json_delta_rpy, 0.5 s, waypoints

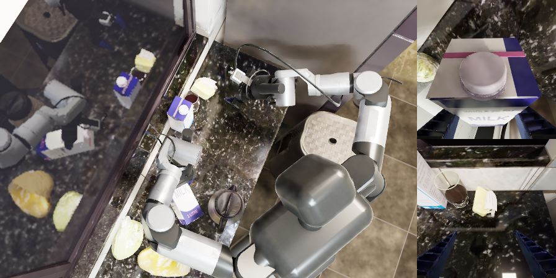R 538 -175 135, 63 33 -70, 47 -88 0, 103. L 341 237 102, -19 30 -94, -9 -95 -28, 75. Camera 159 244 1541, 18 -15 -97, -61 -79 1

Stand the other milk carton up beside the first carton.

{"right": {"position": {"x": -0.1, "y": -0.1, "z": -0.3}, "rotation": {"roll": 0.0, "pitch": 0.0, "yaw": -0.1}}, "left": {"position": {"x": 56.2, "y": -36.9, "z": 63.6}, "rotation": {"roll": 9.8, "pitch": -32.2, "yaw": -6.5}, "grip": 0.35}}
